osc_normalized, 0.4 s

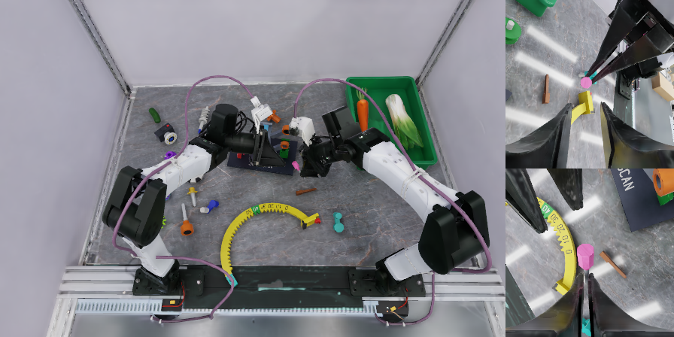R 274 -80 156, 18 66 -73, 85 -48 -22, 4. L 295 -17 187, 1 -97 -24, -74 -17 65, 29. Camera -149 24 948, 48 4 -88, 1 -100 -4

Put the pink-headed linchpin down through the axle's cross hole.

[0.002, 0.005, 0.001, 0.003, -0.004, 0.002, 1.00, 0.000, 0.000, 0.000, 0.000, 0.000, 0.000, 0.29]
